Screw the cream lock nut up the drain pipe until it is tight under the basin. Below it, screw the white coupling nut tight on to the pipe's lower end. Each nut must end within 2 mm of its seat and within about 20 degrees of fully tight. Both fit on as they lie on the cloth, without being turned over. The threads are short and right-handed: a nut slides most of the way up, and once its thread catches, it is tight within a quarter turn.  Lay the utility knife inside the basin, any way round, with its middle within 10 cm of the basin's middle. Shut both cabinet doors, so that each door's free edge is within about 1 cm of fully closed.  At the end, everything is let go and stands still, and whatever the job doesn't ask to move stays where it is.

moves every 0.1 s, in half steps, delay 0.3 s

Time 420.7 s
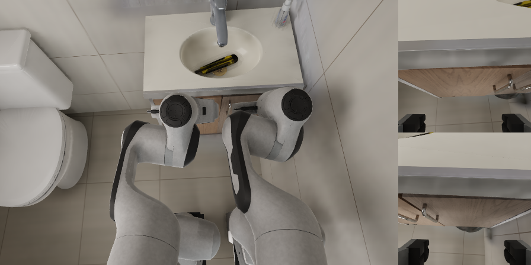C571 R547692338495591541600502508068e536621202 L488692335502591541600498500067e474619200

hold
hold
hold
hold
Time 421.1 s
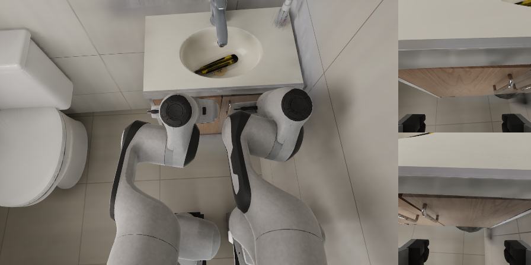C571 R547692338495591541600502509068e536621202 L488693335502591541600498500067e474619200

done
